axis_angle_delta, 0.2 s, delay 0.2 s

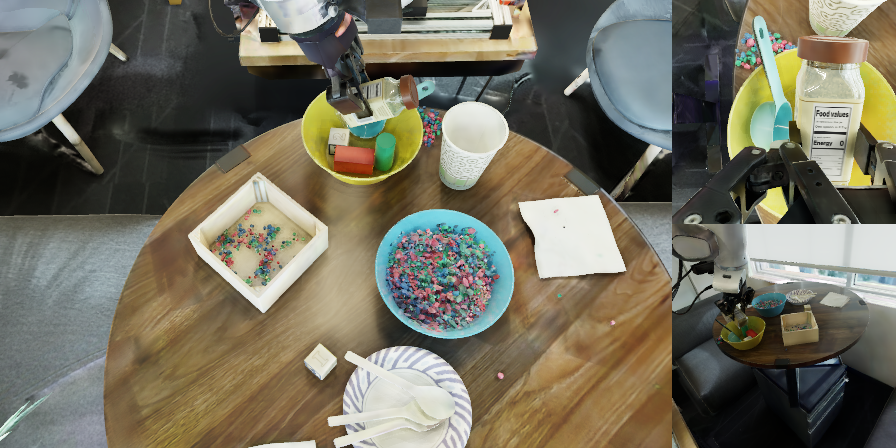R 446 -61 131, 1 39 -92, 100 -3 -1, 41. Camera 938 -98 728, -45 0 -89, 0 100 0

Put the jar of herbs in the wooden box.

position: 3.2 -2.4 1.3; rotation: -0.17 -0.21 0.96 18.6; gripper: 0.1
